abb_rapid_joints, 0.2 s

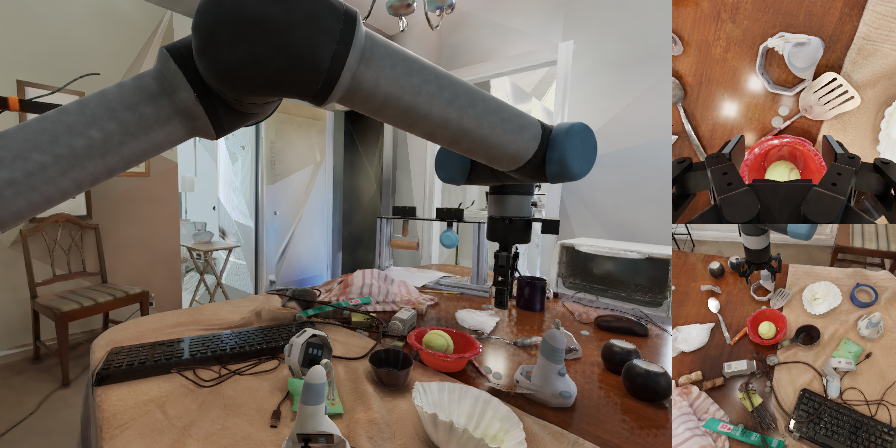R joints -200 -31 45 -104 -90 55, 837 -163 163, -1 0 -100, -97 -26 0, 68. Camera 187 -405 354, 67 74 -9, 74 -67 2
MoveAbsJ [-200.1,-31.1,45.4,-104.0,-89.9,55.0], vmax, fine, tool0;
g_MoveTo 68.4;

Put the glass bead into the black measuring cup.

MoveAbsJ [-200.4,-29.9,46.1,-105.5,-89.0,54.7], vmax, fine, tool0;
g_MoveTo 28.5;
